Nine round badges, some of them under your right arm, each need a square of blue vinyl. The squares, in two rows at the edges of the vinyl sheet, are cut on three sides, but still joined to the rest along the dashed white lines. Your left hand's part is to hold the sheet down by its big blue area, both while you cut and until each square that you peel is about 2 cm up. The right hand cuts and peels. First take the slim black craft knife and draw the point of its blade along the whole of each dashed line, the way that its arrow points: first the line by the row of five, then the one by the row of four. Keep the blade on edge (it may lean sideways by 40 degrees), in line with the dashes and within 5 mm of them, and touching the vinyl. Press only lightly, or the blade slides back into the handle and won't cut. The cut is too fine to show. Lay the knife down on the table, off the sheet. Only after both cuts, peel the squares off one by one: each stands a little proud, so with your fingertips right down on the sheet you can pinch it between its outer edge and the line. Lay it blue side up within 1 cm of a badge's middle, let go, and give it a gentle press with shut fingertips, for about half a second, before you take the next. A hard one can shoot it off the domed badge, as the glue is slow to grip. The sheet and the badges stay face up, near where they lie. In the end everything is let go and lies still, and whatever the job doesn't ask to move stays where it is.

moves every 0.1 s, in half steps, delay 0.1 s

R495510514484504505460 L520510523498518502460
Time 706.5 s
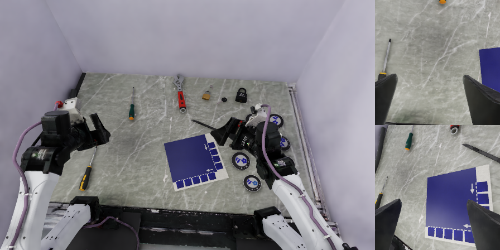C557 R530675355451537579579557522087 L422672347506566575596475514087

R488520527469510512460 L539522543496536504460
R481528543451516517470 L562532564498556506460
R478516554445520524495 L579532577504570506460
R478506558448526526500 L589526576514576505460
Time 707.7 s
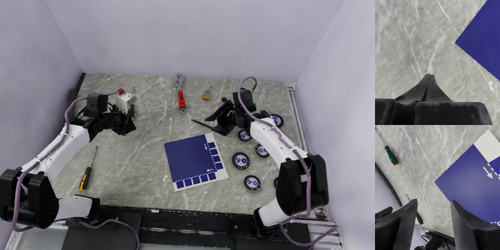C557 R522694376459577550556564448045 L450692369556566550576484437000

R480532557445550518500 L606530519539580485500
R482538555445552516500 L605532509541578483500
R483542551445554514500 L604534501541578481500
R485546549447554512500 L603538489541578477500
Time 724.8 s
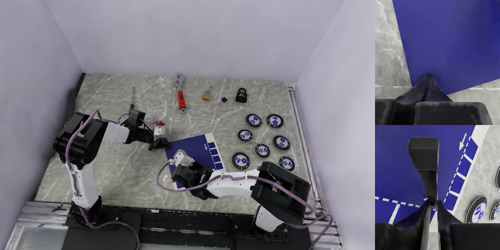C557 R518723340503566575556437553009 L483725364591542497497501400000

R463510480 L475544488487492517500
R463512480 L475544488487492517500
R465512480 L475544488487492517500
R467512480 L475544488485492517500
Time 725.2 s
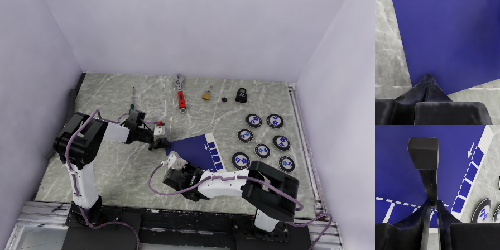C557 R511723338503565576556436553009 L483725364591542497497501400000

R464512478 L475544488485492517500
R464512478 L475544488485492517500
R464514478 L475544488487492517500
R464514478 L477542490487492517500
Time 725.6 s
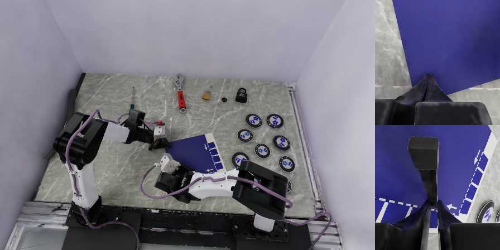C557 R505723336503565576556436553009 L483725364591542497497501400000

R465514480494502500491 L475544490487492517500
R464514478494502500491 L475544488487492517500
R464514478494502500491 L475544488487492517500
R464516478494502500491 L475544488487492517500
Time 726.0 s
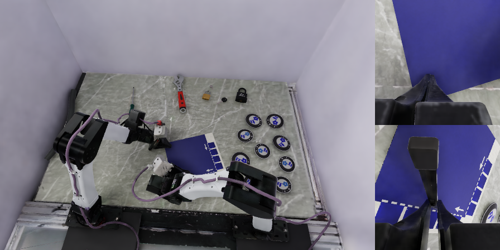C557 R499723335503565576556436552009 L483725364591542497497501400000

R466516478494500498491 L475544488485492517500
R466516478494500498491 L475544488485492517500
R466516476494502500491 L475544488485492517500
R464518476492502501491 L475544490487492517500
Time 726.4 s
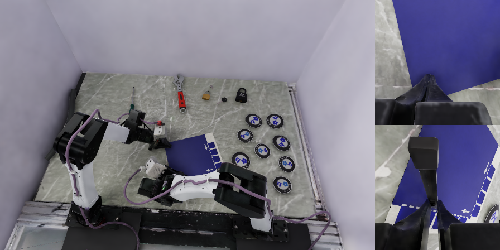C557 R492723333503565576556436552009 L483725364591542497497501400000

R464518476492502501491 L475544490487492517500
R466518476492502499491 L475544490487492517500
R466518474492502499491 L477544488487492517500
R466520474492500499491 L477544488487492517500
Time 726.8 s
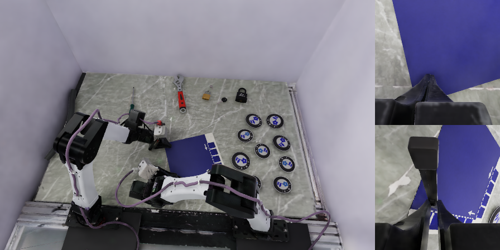C557 R486723332504565576556436552009 L483725364591542497497501400000

R466520474492500499491 L475544488487492517500
R468520474492500499491 L475544488485492517500
R464520474492502501491 L475544488485492517500
R470518478494502500491 L475544488485492517500
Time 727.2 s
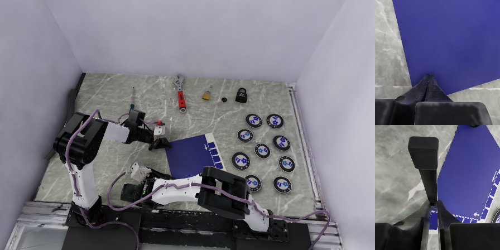C557 R480723330504564576556435552009 L483725364591542497497501400000

R477518482 L475544488487492517500
R483506485496500502491 L475544490487492517500
R481494487 L477544490487492517500
R481464489499500512491 L475544488487492517500
